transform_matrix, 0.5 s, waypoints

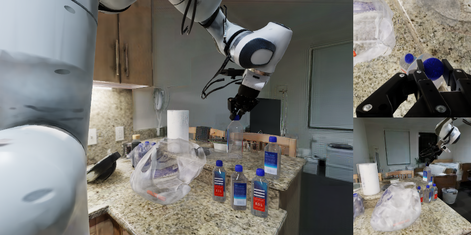R 654 -47 389, 34 48 -80, 83 -56 2, 31. Camera -67 -265 435, 81 59 -7, 59 -81 -1
matrix: 0.442 0.828 0.344 0.654 0.672 -0.560 0.484 -0.047 0.594 0.017 -0.805 0.389; gripper: 0.031

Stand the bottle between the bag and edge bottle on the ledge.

matrix: 0.563 0.729 0.390 0.773 0.596 -0.685 0.420 -0.070 0.573 -0.004 -0.819 0.338; gripper: 0.000
